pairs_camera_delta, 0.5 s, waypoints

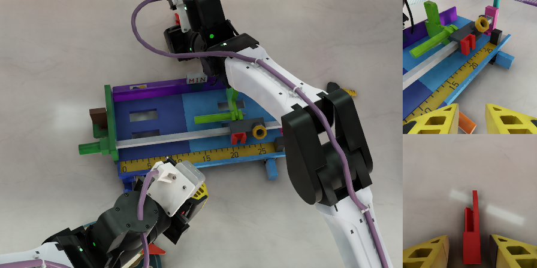R -36 -206 1013, -34 -34 87, 90 -38 21, 33. L -13 78 804, 61 -44 66, 73 64 -25, 22. Camera 859, 4 -41 -91

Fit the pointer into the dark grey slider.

R: position x=+1 y=-9 z=-20 rotation rx=+0.1 ry=-0.3 rz=+0.3 grip=-33 | L: position x=+0 y=+0 z=+0 rotation rx=+0.0 ry=+0.5 rz=-0.2 grip=-1
